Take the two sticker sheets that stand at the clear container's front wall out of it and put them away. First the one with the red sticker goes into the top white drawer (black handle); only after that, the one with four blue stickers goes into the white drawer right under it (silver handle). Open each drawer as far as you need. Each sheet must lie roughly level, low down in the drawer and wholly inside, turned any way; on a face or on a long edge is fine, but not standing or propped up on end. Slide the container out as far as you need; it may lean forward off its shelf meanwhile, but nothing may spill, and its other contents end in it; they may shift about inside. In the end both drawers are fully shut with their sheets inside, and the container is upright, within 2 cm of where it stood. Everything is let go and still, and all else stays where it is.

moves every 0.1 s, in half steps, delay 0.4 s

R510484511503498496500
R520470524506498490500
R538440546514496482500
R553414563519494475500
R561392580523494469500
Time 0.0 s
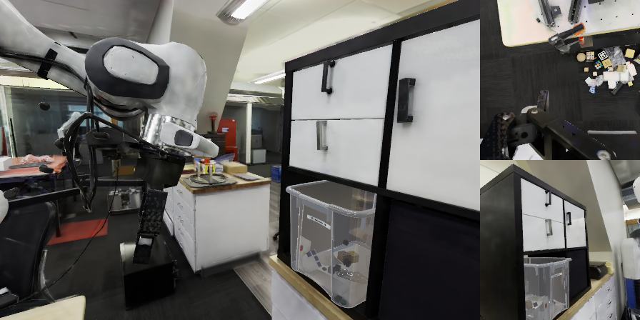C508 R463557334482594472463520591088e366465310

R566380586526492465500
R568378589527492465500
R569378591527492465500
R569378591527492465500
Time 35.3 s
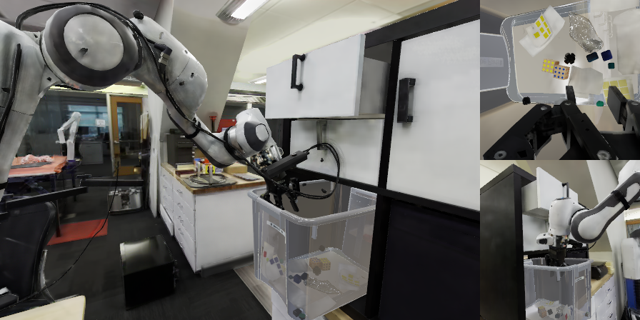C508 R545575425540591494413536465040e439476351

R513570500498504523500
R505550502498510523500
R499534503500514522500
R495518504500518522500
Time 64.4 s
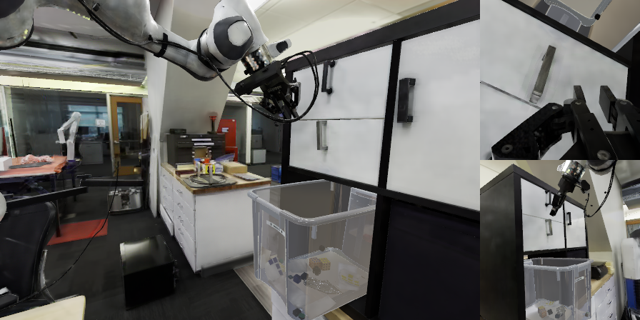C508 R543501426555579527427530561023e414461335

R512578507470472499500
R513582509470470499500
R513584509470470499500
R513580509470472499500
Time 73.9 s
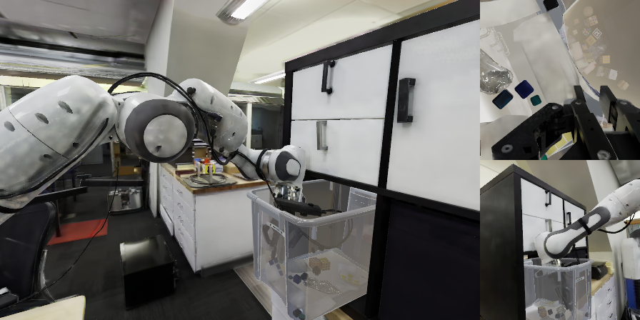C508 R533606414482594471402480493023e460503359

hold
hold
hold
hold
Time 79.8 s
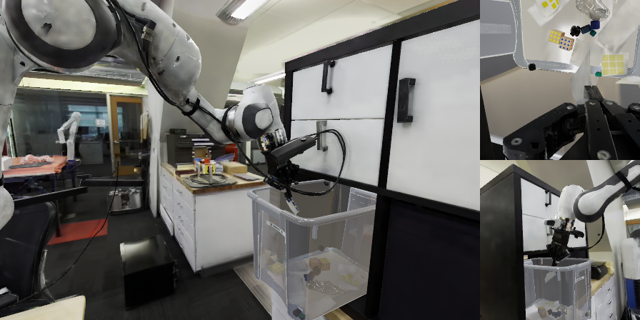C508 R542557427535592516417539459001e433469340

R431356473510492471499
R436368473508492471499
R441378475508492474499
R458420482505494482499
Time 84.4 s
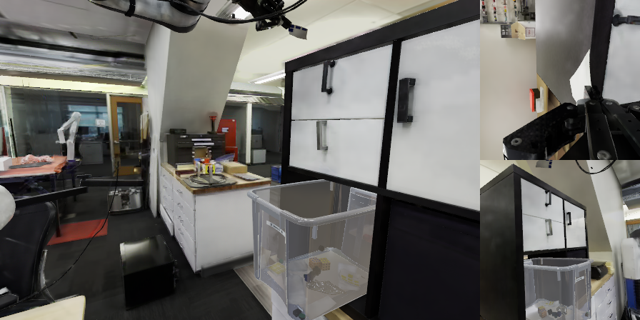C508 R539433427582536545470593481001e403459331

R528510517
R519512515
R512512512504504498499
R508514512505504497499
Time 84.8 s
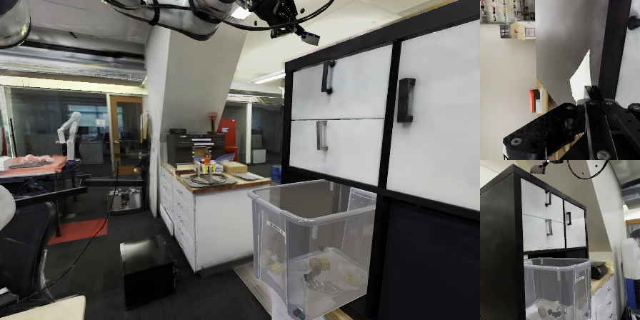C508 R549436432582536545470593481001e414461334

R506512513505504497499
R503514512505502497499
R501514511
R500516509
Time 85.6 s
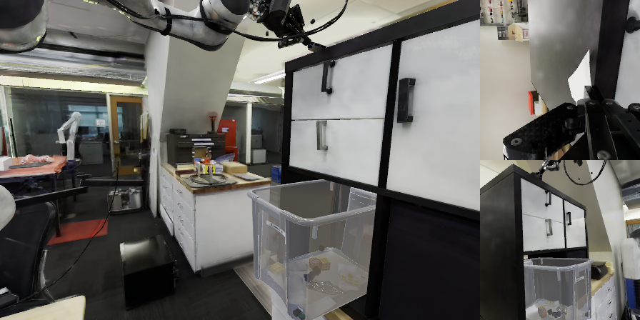C508 R554442434582536545469593482001e419462336

R494504501504504498529
R494502501504504498529
R494502501503504496527
R494502501503504496518
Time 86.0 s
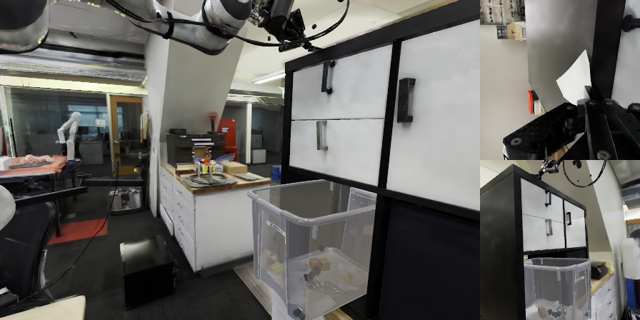C508 R555444435582536545469593482001e419462336

R494504501502502499508
R493502499
R494500496
R496498495
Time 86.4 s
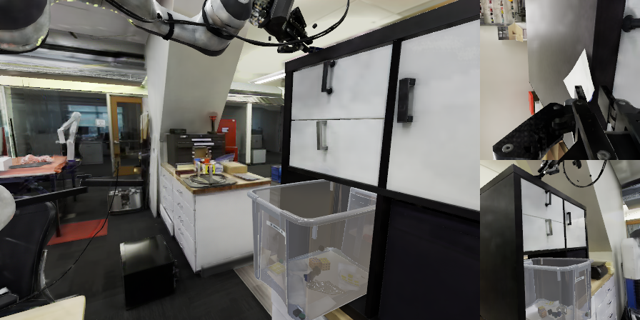C508 R555444435582536544469593482025e419462336

R495498494
R497498495
R498500496
hold
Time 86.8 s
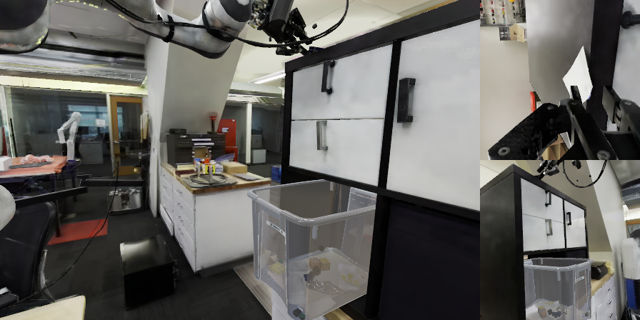C508 R555445436582535545469594483030e419462336

hold
hold
hold
hold
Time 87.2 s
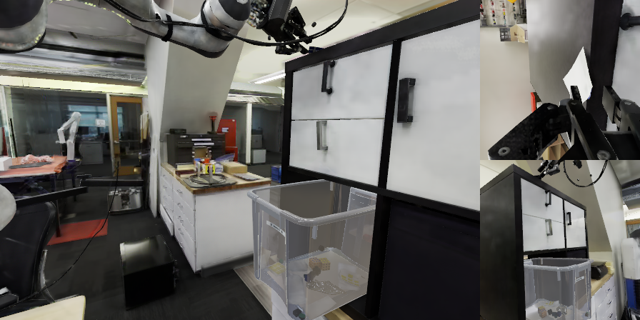C508 R554444435583535544469594483030e418462335

hold
R482498491
R464496480
R440498467503502501527
R420502454506504504527
R416508450505506506525
R435532449515514513515
R459554453524522522506
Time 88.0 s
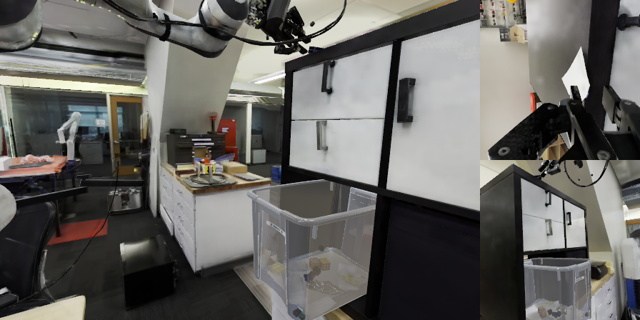C508 R552444434583535544469594483031e416461335

R484572459533526526500
R500578467536528529500
R505576473536528529500
R507570477538530528500
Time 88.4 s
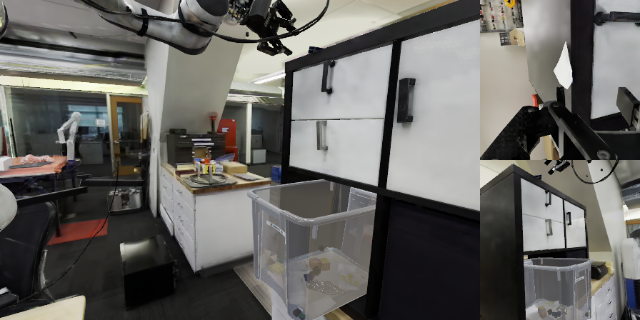C508 R542445429583536542465593489057e405459332

R506564480537530526500
R506562480535530527500
R506562480535530527500
R505562478535532527500
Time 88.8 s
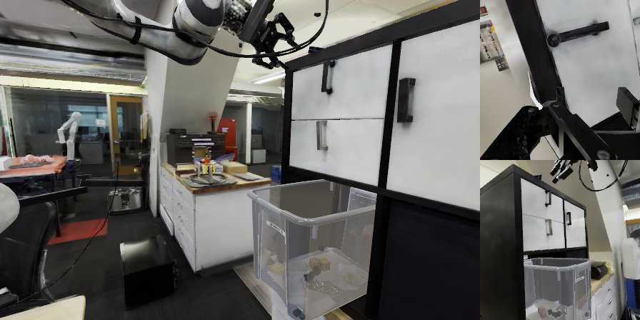C508 R542457424583542537451587510057e400459331

R505562478536532529500
R505564478534532530500
R505564478534532530500
R505566478535530532500
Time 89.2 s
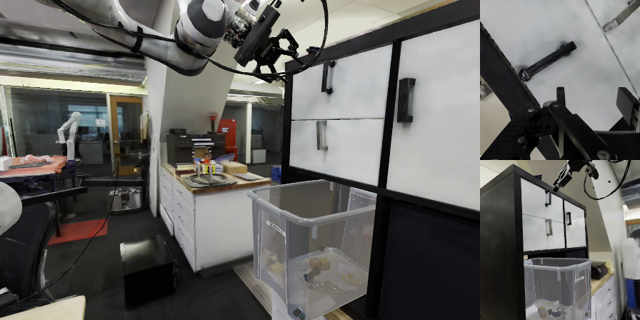C508 R543468422581548534442574534057e399459332

R507566483535530532500
R511568486536530534500
R520566495536530534500
R530564503538528533500
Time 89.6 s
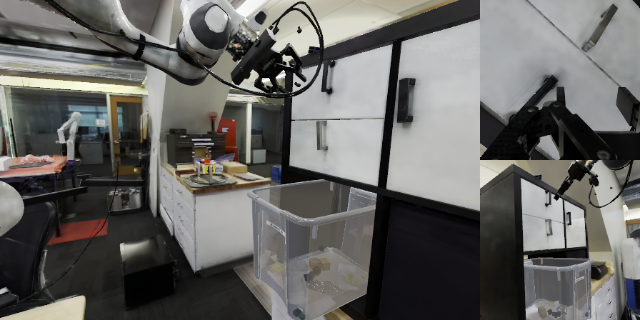C508 R544478419579553530440558556057e400459332

R544562512538528533500
R553562519538528533500
R562556528529520528500
R565546533521512521500
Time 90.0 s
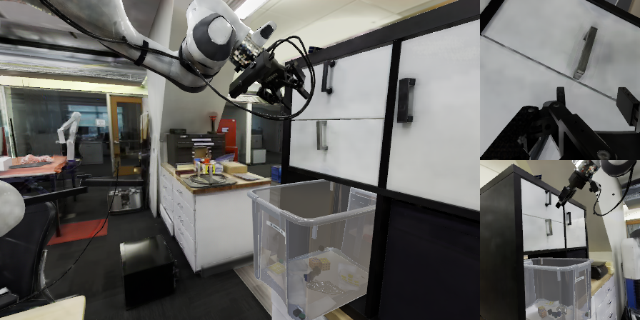C508 R545489415575559528444537574057e401459332

R563536534513508514500
R557526530509504509500
R550520529505502506500
R542512527
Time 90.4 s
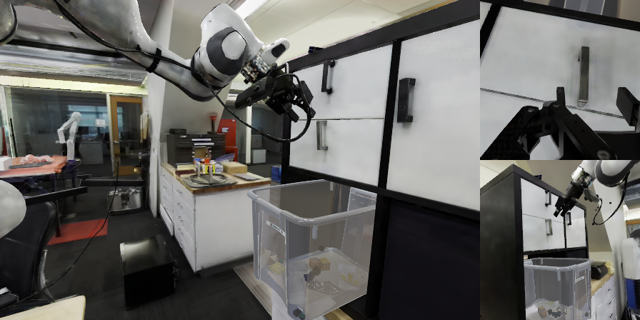C508 R551499416571565528451517585057e408460333

R537508526
R532506525
R530506525
R529506524
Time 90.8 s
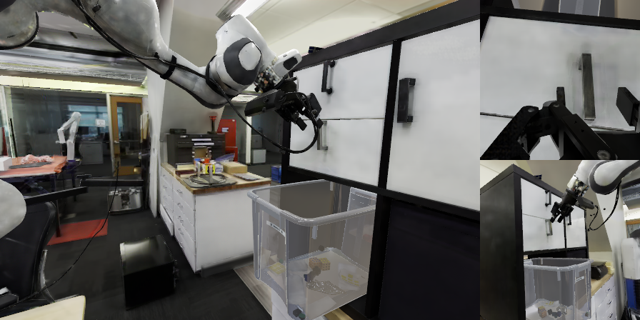C508 R557505418569567529453511588057e416461333

R530508525
R527506523
R522502523
R519498520
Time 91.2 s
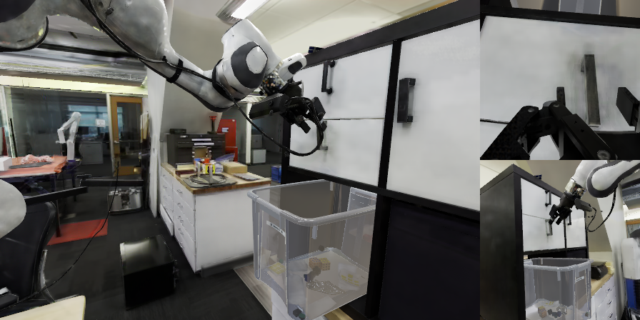C508 R559507419569567529453510588057e420462333

R516494519
R515494517
R515494517
R513498514
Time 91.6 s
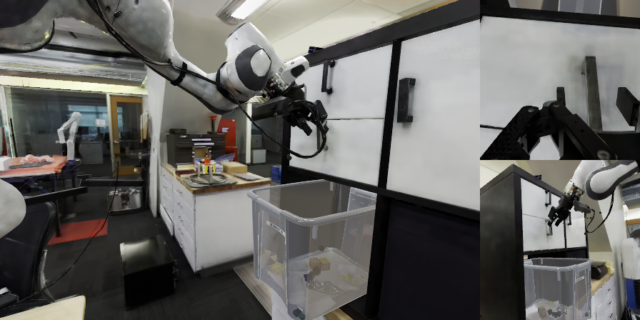C508 R561509419568567529453510588057e422463333

R511500508
R507502501
hold
hold
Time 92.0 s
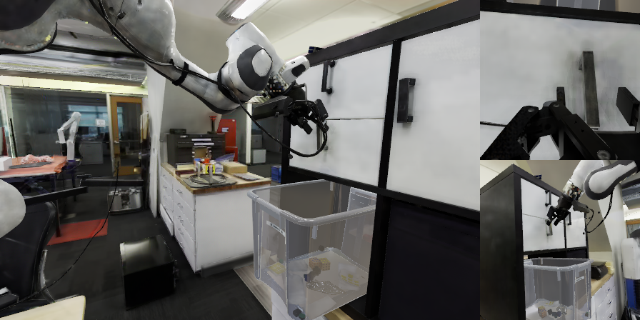C508 R562508421568566530452509587057e424463333

R496498497
R495498498
R495500498
R496500497
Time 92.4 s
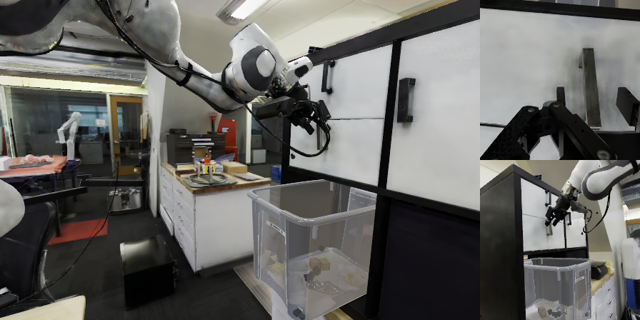C508 R563508422568567530452509587057e426464334

R496500497
R496500497
R496500497
R496500497
R496500497
R496500497
R496500497
R496500497
R496500497
R496500497
R496502497
R498502496500500500460
R499502498500500500460
R499502498500500500460
R500500500500500500460
R500500500502500499465
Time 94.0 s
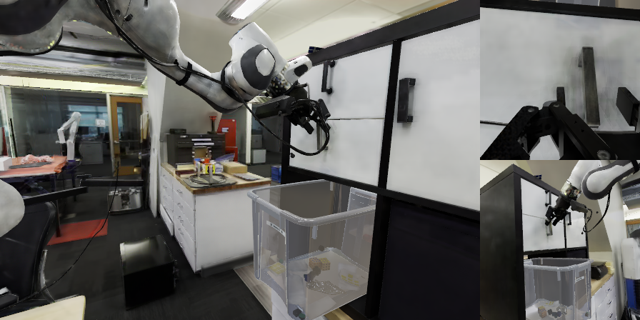C508 R563508422568567530452510587056e425464334

R500500500502500499475
R500500500502500499485
R502500499502500499486
R502500499502500499486
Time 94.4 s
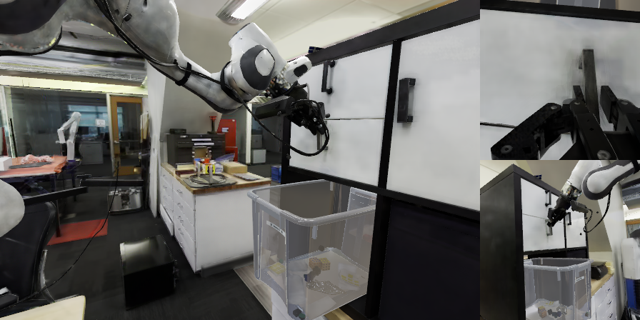C508 R563508422568567529452510587020e425464334

R502500499502500499486
hold
hold
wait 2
R494500496
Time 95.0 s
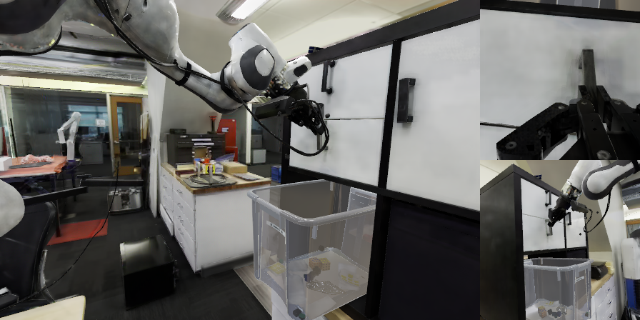C508 R563508422568567529452510587014e425464334

R488500493
R473500486
R460500477
R442500468
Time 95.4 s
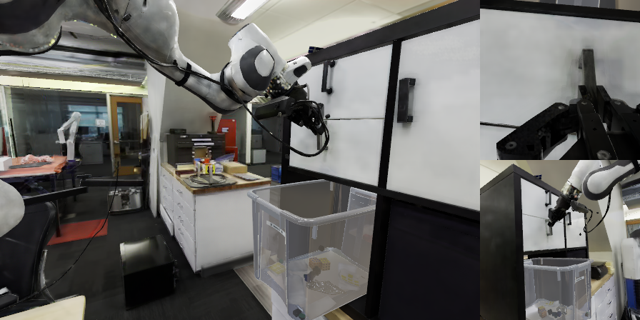C508 R563508422568567530452510587014e425464334

R427500460
R412500451
R403500447
R419500457
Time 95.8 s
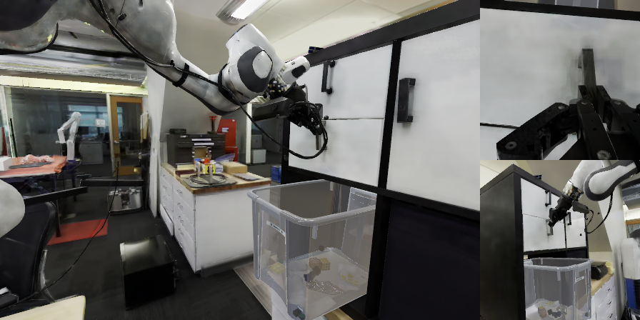C508 R561508421569566531452509587014e422463333

R423500460
R432500464
R438500468
R453500476
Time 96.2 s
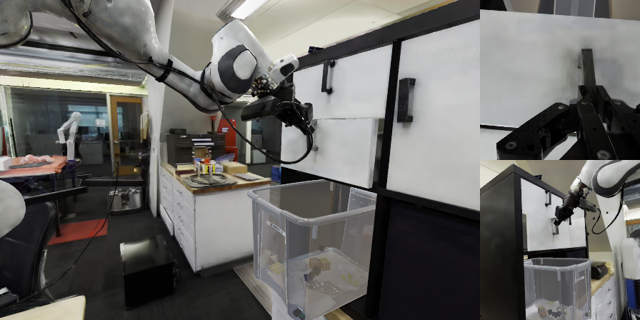C508 R552508416568566531453508588014e412460332

R458500478
R464500482
R467500483
R468500484
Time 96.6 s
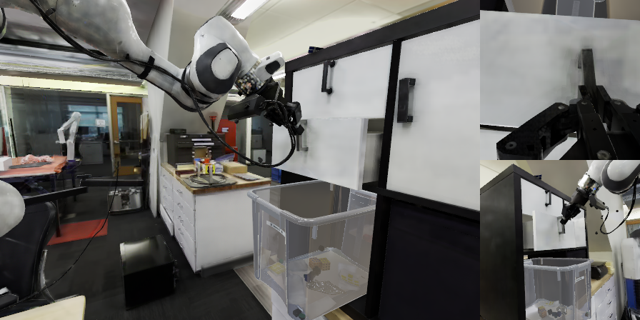C508 R544508412569566530453508588014e402459332

R473500486
R473500486496496500490
R474500488496496500490
R473500486496496500490
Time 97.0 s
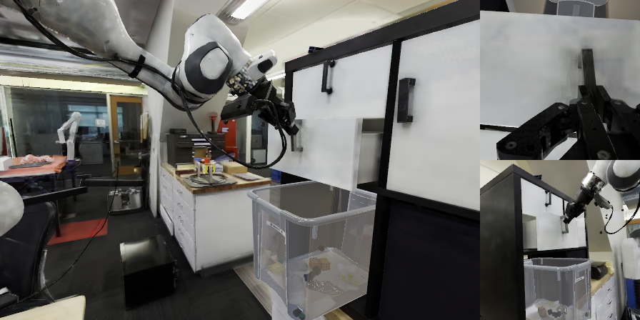C508 R540508410569566530454508588014e397459331

R478500491494496501490
R483500493495496503490
R487500495495496503490
R489500496496496502490
